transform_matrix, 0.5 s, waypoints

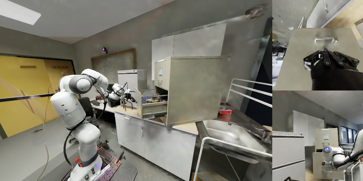R 579 -61 271, 51 -53 -67, 74 68 2, 0. Camera -172 -558 637, 81 54 -23, 54 -84 -4
matrix: -0.444 0.735 0.512 0.579 0.506 0.677 -0.534 -0.061 -0.739 0.022 -0.673 0.271; gripper: 0.000

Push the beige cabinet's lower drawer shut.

matrix: -0.444 0.742 0.502 0.695 0.493 0.670 -0.555 -0.191 -0.748 0.001 -0.663 0.271
